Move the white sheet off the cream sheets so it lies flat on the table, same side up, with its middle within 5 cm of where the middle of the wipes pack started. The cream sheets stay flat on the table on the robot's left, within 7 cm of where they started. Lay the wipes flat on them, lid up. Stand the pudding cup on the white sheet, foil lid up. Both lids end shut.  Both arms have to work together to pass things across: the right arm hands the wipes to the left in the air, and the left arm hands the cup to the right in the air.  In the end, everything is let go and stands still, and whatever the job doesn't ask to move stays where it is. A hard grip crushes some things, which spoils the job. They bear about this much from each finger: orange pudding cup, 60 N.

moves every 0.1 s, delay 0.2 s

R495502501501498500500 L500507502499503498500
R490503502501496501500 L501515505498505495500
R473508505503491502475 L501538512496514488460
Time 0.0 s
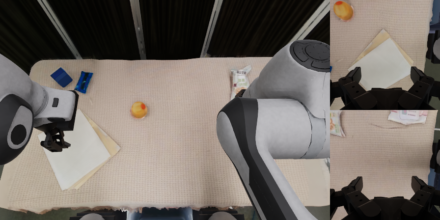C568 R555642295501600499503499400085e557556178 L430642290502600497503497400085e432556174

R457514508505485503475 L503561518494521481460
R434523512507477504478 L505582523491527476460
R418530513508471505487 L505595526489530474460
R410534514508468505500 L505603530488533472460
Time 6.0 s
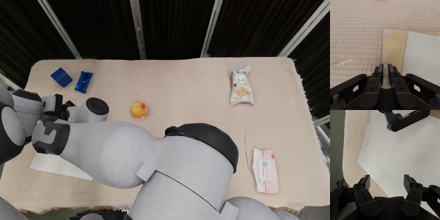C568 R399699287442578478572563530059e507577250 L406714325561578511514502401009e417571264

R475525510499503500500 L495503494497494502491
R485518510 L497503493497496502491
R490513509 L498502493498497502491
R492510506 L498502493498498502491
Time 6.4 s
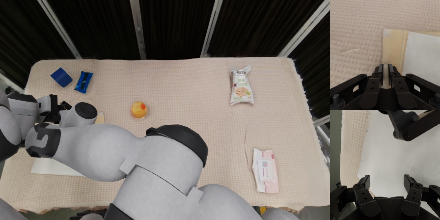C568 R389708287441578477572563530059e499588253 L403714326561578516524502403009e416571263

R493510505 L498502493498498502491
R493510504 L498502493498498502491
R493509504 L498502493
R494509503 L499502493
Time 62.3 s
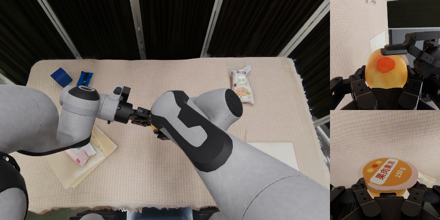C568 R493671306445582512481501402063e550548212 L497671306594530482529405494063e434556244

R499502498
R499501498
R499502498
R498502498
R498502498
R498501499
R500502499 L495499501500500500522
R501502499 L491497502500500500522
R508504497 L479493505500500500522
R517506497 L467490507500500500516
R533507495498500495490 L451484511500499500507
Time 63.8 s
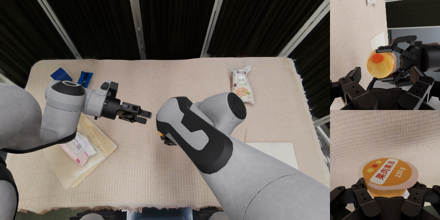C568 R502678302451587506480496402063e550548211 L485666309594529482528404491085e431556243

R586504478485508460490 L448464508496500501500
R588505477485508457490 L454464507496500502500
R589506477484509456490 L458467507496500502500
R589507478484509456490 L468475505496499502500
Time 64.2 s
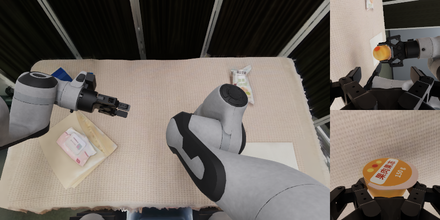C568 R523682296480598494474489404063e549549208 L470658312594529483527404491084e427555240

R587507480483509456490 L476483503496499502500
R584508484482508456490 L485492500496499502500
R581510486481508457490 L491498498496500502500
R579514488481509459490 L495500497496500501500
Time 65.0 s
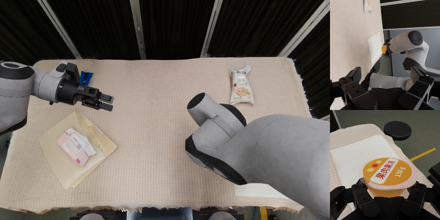C568 R580688275566561456449494414063e554552235 L459648314594529483528404491084e424553237

R556542494489506480490 L497501499
R543543498494504488490
R536539501497502492490
R528532504498500495490
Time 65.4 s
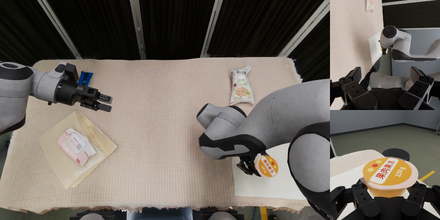C568 R599698269575535444441498419063e571565260 L457648313594529483529404494084e424553237

R523527506499499496490
R516520508500499497490
R511515509
R508510510
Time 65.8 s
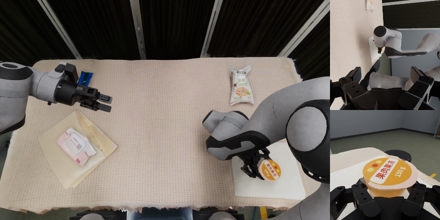C568 R606708267576531442440498420063e577575269 L457648313594529483529404494084e424553237

R507506510
R508503510
R508502509
R509501508500499499522
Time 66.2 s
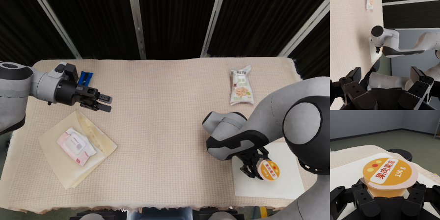C568 R606711267576530442440499420063e578578271 L457648313594529483529404494084e424553237

R507502507500500499522
R501500507500500500522
R494499508499500500515
R482494514499500500507
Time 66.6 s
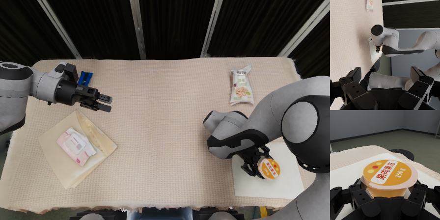C568 R608711269577530443440500420074e578578272 L457648313594529483529404494084e424553237

R472489520
R463477525
R458467528
R462453524497500502500
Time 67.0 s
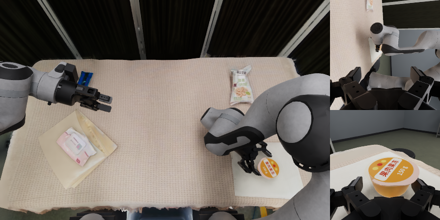C568 R606711273577530444441502420085e576579273 L457648313594529483529404494084e424553237

R469442520498500502500
R480445512498501502500
R488451506498501502500
R494467499498501502500
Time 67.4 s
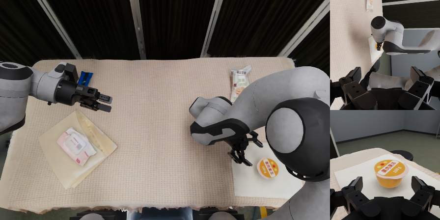C568 R594700282578529444441502419085e569575271 L457648313594529483529404494084e424553237

R497480494497501502500
R498489491497501502500
R498493490497501502500
R498494490497501502500
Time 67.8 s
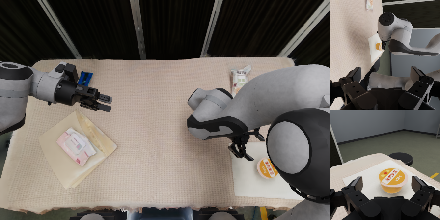C568 R592691285578530444441503419085e566569266 L457648313594529483529404494084e424553237

R497494491497501502500
R498494493498501502500
R499494496
R500496498
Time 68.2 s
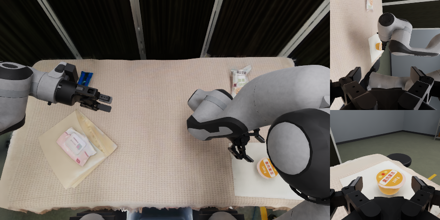C568 R592691283577529443441501420085e566569266 L457648313594529483529404494084e424553237

R501498499
R501500500
hold
R500502500
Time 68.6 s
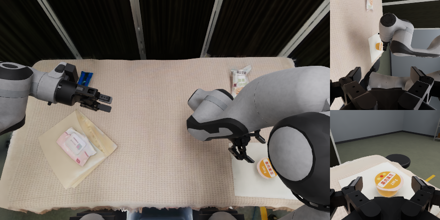C568 R591689283577529443441500420085e565567264 L457648313594529483529404494084e424553237

R500502500
R499502501
R499502501
R499502501
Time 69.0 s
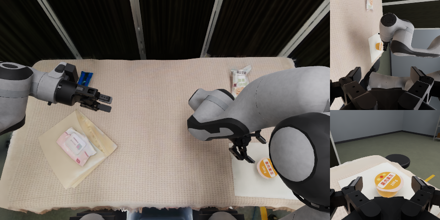C568 R592689282577529443440500420085e565567264 L457648313594529483529404494084e424553237

R499502501
R499502501
R500502501
R500502501
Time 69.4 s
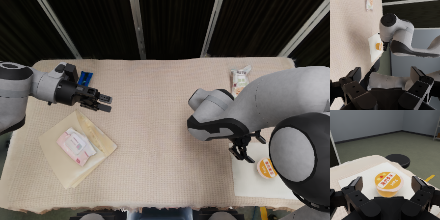C568 R591689282577529443440500420085e565567264 L457648313594529483529404494084e424553237

R500502501
R500502501
R500502501
R500502501
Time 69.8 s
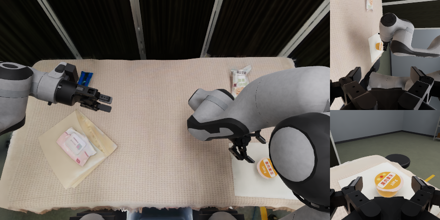C568 R591689282577529443440500420085e565567264 L458648313594529483529404494084e424553237

R500502501
R500502501
hold
hold
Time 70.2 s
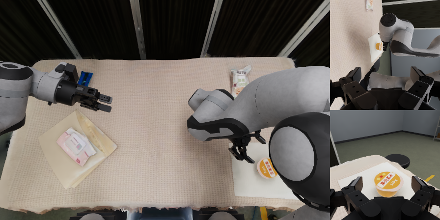C568 R591689282577529443440499420085e566567264 L458648313594529483529404494084e424553237

done
